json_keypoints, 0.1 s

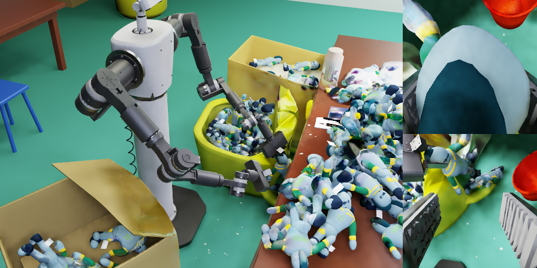R 599 -19 490, 24 77 -59, 60 -59 -53, 46. L 637 262 398, 54 1 -84, -55 -76 -36, 45. Camera 824 -1538 1767, -28 78 -56, 94 34 0
{"right": {"points": [570.7, -111.2, 560.6, 579.5, 0.9, 507.4, 619.3, -38.3, 472.3]}, "left": {"points": [571.9, 261.3, 499.0, 619.0, 237.3, 386.5, 654.8, 286.6, 409.9]}}

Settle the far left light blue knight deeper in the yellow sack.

{"right": {"points": [570.8, -111.2, 560.7, 580.1, 0.3, 506.9, 618.7, -37.7, 472.8]}, "left": {"points": [578.6, 273.7, 499.3, 638.9, 267.3, 395.3, 649.8, 282.4, 402.6]}}
